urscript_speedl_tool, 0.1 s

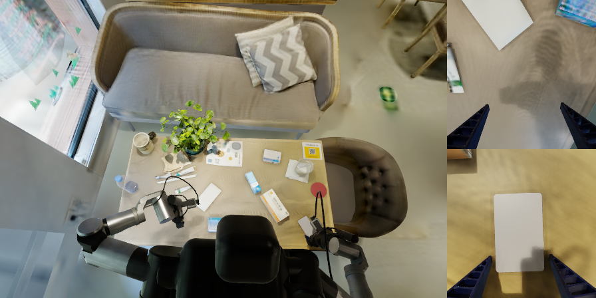R 474 1342 75, -19 92 34, 87 0 49, 75. L -214 1263 166, 16 99 5, 30 0 -95, 94. Camera 1355, 0 92 38, 100 0 0

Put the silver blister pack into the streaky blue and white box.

speedl(in_tool([-0.002, -0.004, -0.001, 0.00, 0.00, 0.00]), a=5) # right
rq_move(92) # right
speedl(in_tool([0.000, 0.000, 0.000, 0.00, 0.00, 0.00]), a=5) # left
rq_move(22) # left
